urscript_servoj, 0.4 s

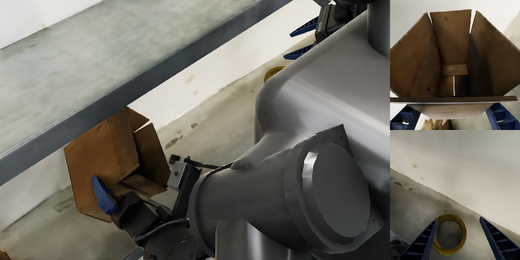R joints 22 -35 -31 -143 111 -70 67, 317 -275 128, 67 38 -63, 50 -86 2, 71. L joints 45 48 -29 -145 -82 34 50, 280 232 125, 98 -8 -20, -21 -52 -83, 82. Camera -123 416 788, 47 -43 -77, -67 -74 0
servoj([0.3759, -0.6059, -0.5368, -2.4907, 1.9306, -1.2178, 1.1713]) # right
rq_move(76) # right
servoj([0.7830, 0.8367, -0.5017, -2.5387, -1.4349, 0.5895, 0.8643]) # left
rq_move(47) # left

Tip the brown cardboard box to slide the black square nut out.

servoj([0.3869, -0.6945, -0.5084, -2.4889, 1.8679, -1.2110, 1.1549]) # right
rq_move(107) # right
servoj([0.8190, 0.9571, -0.3505, -2.5385, -1.2386, 0.4661, 0.5820]) # left
rq_move(65) # left
